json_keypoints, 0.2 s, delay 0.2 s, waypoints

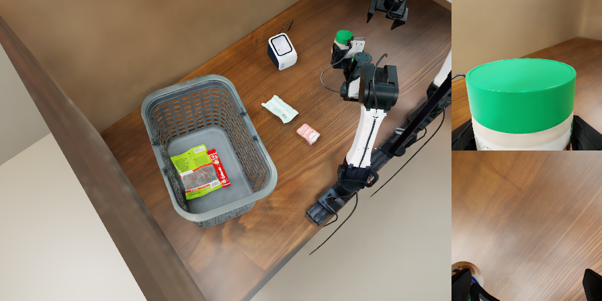R 341 -279 210, 11 -7 -99, -85 -52 -6, 91. L 387 -146 142, 78 -61 -9, -62 -78 -7, 65. Camera -71 844 1190, 35 -30 -89, -65 -76 0
{"right": {"points": [327.9, -270.5, 329.5, 388.1, -250.0, 213.6, 293.7, -307.8, 207.4]}, "left": {"points": [292.6, -72.5, 152.9, 360.2, -179.5, 139.1, 413.1, -112.9, 144.8]}}

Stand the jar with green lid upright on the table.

{"right": {"points": [355.6, -258.3, 319.2, 406.8, -240.0, 199.0, 305.7, -282.9, 199.5]}, "left": {"points": [280.0, -76.8, 65.9, 352.1, -179.2, 49.2, 399.2, -115.5, 49.9]}}
